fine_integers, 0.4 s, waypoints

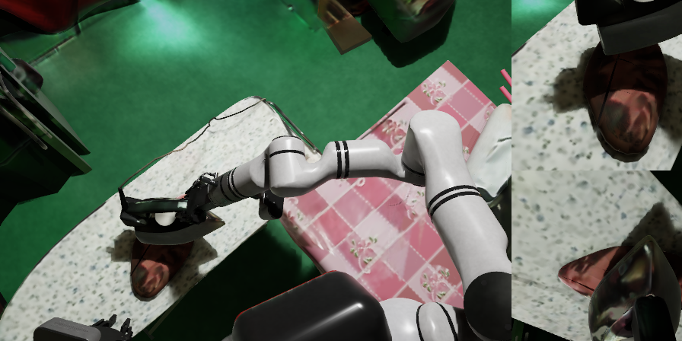R 369 80 184, 22 59 -78, -86 50 13, 26. L 214 296 117, 39 -31 -87, -62 -78 0, 26. Camera 119 26 1038, 29 -13 -95, -41 -91 0
36933,8045,18376,-12310,22463,5865,2567,21430,29617,11709,27210,-9529,7192,2595

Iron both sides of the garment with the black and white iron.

35955,11151,18886,-13279,21696,5926,0,21435,29609,11705,27213,-9522,7187,2560
